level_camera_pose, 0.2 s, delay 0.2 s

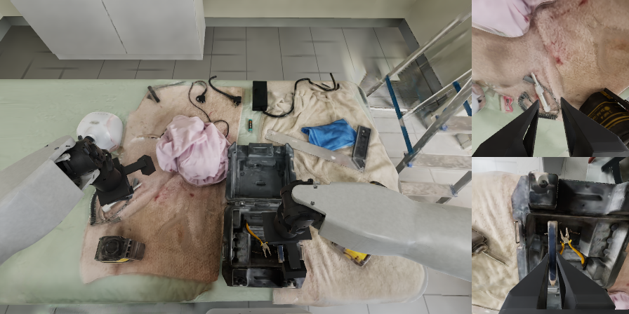R 115 616 87, -1 99 -14, -100 -2 -5, 12. L -292 599 202, 0 100 3, 45 3 -89, 36. Camera 678, 1 89 46, 100 -1 0
R529654272499599486400498495012 L427650300500600503545503411036

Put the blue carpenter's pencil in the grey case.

R530660273500599487400499495006 L419655301499600501557501418036
